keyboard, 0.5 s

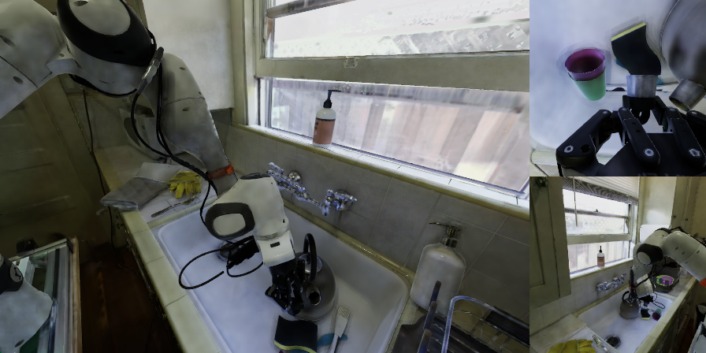R 86 517 292, 30 91 -30, 65 4 76, 35. Camera 501, 1 46 89, 100 -2 0

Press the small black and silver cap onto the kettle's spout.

> d26 r15 s16 i7 e16 l11 x35
